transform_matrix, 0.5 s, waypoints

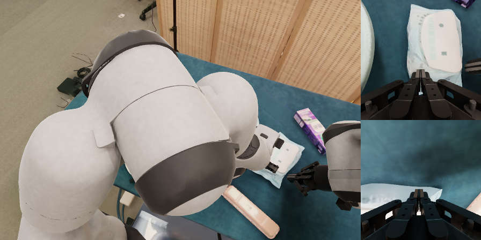R 416 -226 47, 13 48 -87, -96 26 0, 1. L 427 -117 52, 40 -28 -87, -30 -94 17, 1. Camera 6 -4 823, 50 23 -83, 41 -91 0
right matrix: -0.231 -0.964 0.128 0.416 -0.838 0.265 0.478 -0.226 -0.494 0.003 -0.869 0.047; gripper: 0.001
left matrix: 0.867 -0.298 0.400 0.427 -0.194 -0.940 -0.281 -0.117 0.459 0.166 -0.873 0.052; gripper: 0.001

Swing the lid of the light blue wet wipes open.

right matrix: -0.241 -0.961 0.137 0.418 -0.829 0.277 0.486 -0.212 -0.505 0.003 -0.863 0.049; gripper: 0.000
left matrix: 0.878 -0.294 0.377 0.422 -0.205 -0.944 -0.260 -0.116 0.432 0.151 -0.889 0.022; gripper: 0.000
